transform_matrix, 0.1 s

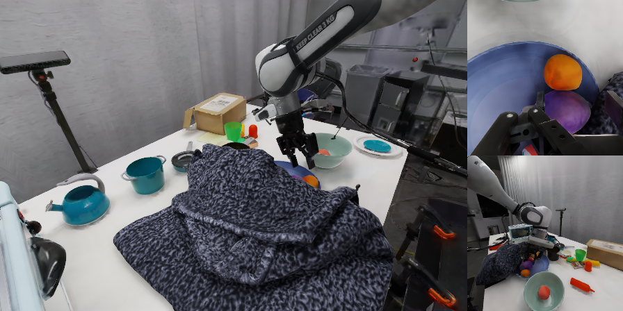R 521 12 96, -45 3 -89, -86 27 44, 66. Camera 297 569 500, 57 -62 -54, -75 -66 -4
matrix: -0.253 -0.856 -0.450 0.521 -0.962 0.271 0.026 0.012 0.100 0.440 -0.892 0.096; gripper: 0.066

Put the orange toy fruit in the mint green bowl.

matrix: -0.274 -0.833 -0.481 0.528 -0.952 0.305 0.015 0.010 0.134 0.462 -0.877 0.095; gripper: 0.065
